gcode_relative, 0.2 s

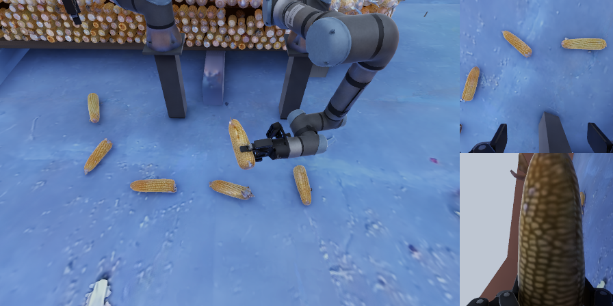R -525 -18 323, -23 97 10, 20 15 -97, 62. L -152 550 599, 0 0 -100, 93 36 0, 88. Camera -1083 25 1047, 61 -1 -79, 0 -100 1

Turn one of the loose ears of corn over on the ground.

T1 G91 G1 X24.6 Y25.2 Z15.3 A6.2 B5.0 C-1.8 S21.4
